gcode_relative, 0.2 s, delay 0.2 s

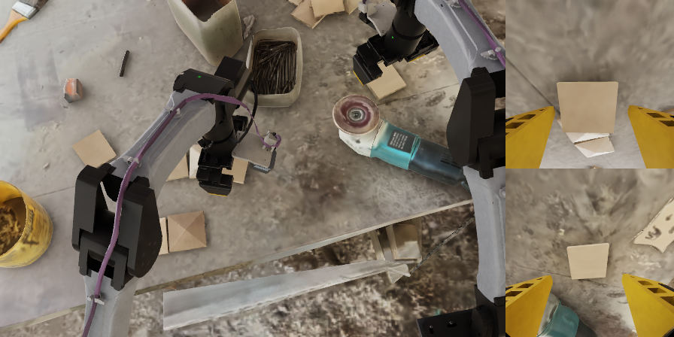R 504 -281 60, 11 8 -99, 30 -95 -5, 92. L 382 64 23, -4 2 -100, -93 36 5, 93. Camera -7 -7 849, 41 3 -91, -17 -98 -11

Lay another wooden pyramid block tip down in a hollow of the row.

T1 G91 G1 X0.0 Y0.0 Z0.0 A0.0 B0.0 C0.0 S92.6
T2 G91 G1 X0.4 Y-0.1 Z-0.2 A0.0 B0.0 C0.0 S93.0
